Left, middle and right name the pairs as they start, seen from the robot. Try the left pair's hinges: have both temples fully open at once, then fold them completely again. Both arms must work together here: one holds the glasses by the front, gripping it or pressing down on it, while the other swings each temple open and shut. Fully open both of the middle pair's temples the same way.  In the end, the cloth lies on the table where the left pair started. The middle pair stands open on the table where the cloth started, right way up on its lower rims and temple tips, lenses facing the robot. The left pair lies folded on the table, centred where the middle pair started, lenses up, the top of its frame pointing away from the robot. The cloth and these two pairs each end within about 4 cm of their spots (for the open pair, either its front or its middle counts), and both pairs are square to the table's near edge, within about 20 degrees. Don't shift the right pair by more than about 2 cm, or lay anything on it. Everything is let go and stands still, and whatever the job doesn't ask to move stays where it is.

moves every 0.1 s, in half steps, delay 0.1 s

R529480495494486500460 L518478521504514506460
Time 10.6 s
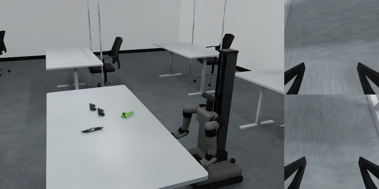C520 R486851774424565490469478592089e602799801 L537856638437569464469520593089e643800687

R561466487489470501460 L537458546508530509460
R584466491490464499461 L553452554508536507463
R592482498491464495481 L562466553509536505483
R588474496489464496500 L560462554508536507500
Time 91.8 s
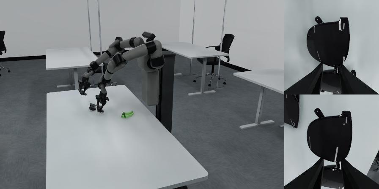C520 R368684759471595487415468458029e451588797 L414702712472596494407471478027e462594672

L506528515e498514525
L502518501e500502519
L502510501
L501504503502500501514
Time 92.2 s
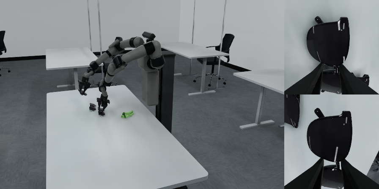C520 R368684759471595487415469458029e451588797 L415708714474596494406473479027e461598676

L501502503503500499512
L503502499500500500508
hold
hold
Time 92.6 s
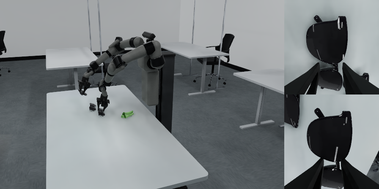C520 R368684759471595487415469458029e451588797 L415708715473596495406473479039e461598676

hold
L501498498496500511500
L501494498492500523500
L509494499490500524500
L506494496489500526500
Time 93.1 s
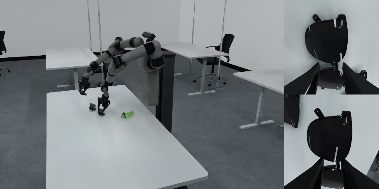C520 R368684759471595487415469458029e451588797 L415708715463593493409462481039e461598675

L509484497493498515500
L517478499
L509480497
L504482493
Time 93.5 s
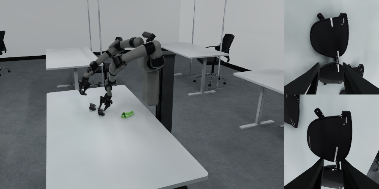C520 R368684759471595487415469458029e451588797 L417705716455589490413454481039e461597674

L509482492
L509480499
L505482497
L506484496
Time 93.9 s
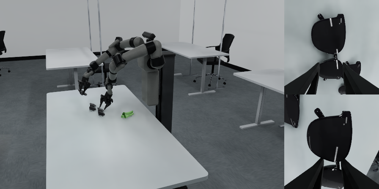C520 R368684759471595487415469458029e451588797 L418702716455589490413454481039e462594673

L508484496
L508486496
L504490495
L502494494
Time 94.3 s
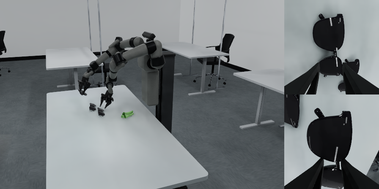C520 R368684759471595487415469458029e451588797 L419700716455589489413454481039e462592673

L501496496
L501496496
L501496496
L501496496
hold
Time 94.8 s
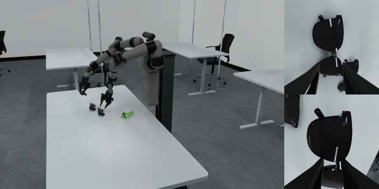C520 R368684759471595487415469458029e451588797 L419700716455589489413454481039e462592672

hold
hold
hold
L515462501503494499540
L529426501503488499540
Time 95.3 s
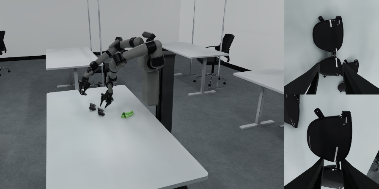C520 R368684759471595487415469458029e451588797 L420699716456589489413454480045e462591672

L529438495506476500538
L527472482507466498519
L534496475509460497508
L535500484512460496500
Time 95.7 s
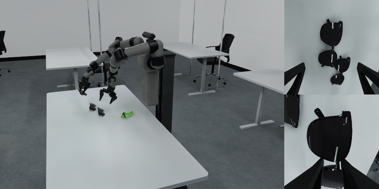C520 R368684759471595487415469458029e451588797 L426689714459590484418456463089e464585667

L532498494514462496500
L530498491513462498500
L531500489513460498500
L531500489511460498500
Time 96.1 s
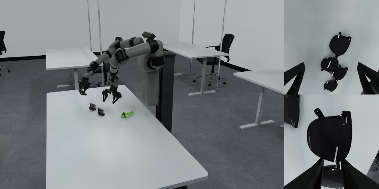C520 R368684759471595487415469458029e451588797 L433688712466592481430462439089e466584660

L531500489511460498500
L531500489513460498500
L532500487512460496500
L532500486512460496500
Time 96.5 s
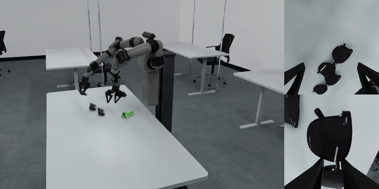C520 R368684759471595487415469458029e451588797 L439688710473594480449469420089e469584654

L534500486511460498500
L535502484511460498500
L533502484510460495500
L535504482510460495500
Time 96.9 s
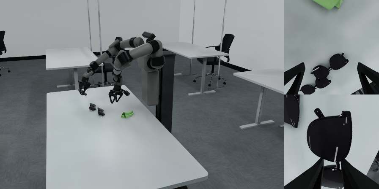C520 R368684759471595487415469458029e451588797 L445686708480596482472477407089e473585647

L535502484509460497500
L539504484510460495500
L537504483510460495500e531516458
L535502482510458495500e533516458
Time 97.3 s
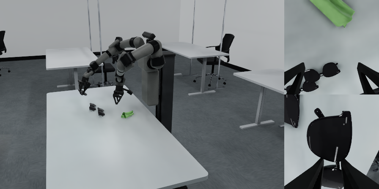C520 R368684759471595487415469458029e451588797 L451686705487598485498485401089e478586640

L537502485512458496500
L537502485510460495500
L539504484510460495500
L536502487512460496500
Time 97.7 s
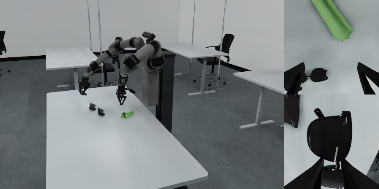C520 R368684759471595487415469458029e451588797 L458686702493599489525491403089e484588633

L524504491508474496500
L522504492507478498500
L523502495507474498500
L528502493508474496500
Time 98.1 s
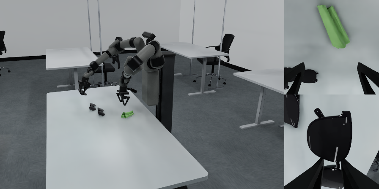C520 R368684759471595487415469458029e451588797 L462685700496600494542496410089e489589629

L514502496505484497500
L512502496504486499500
L514502496504484499500e507492498
L519504494505482497500e509490497
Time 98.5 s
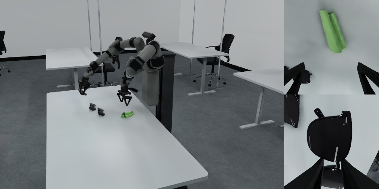C520 R368684759471595487415469458029e451588797 L465685699498600497553498415089e492589627

L515502494504482499500
L508498494504484501500
L510502495503490499500
L505502497
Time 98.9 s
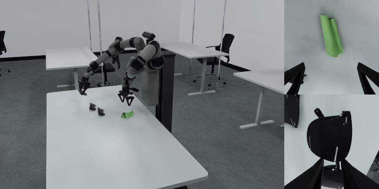C520 R368684759471595487415469458029e451588797 L468685698499600500561500420089e494589626

hold
hold
hold
L507530504500492500500
L516560510500488500500
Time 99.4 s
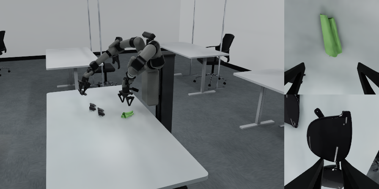C520 R368684759471595487415469458029e451588797 L468686698499600500563500422089e494589626

L515550511501494498500
L509544511502496501500
L501548509501494503500
L504552506499494502500
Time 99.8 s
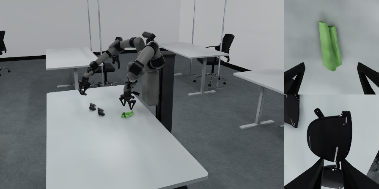C520 R368684759471595487415469458029e451588797 L470695700500600501567501426089e491597627

L506542506
L496534505
L496530501
L497524501
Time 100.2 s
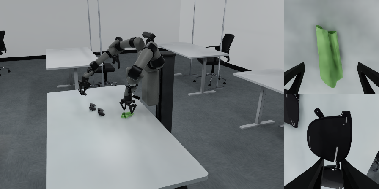C520 R368684759471595487415469458029e451588797 L471704700500600501569500427089e488604628

L499520502
L497518501
L497518501
L496512501
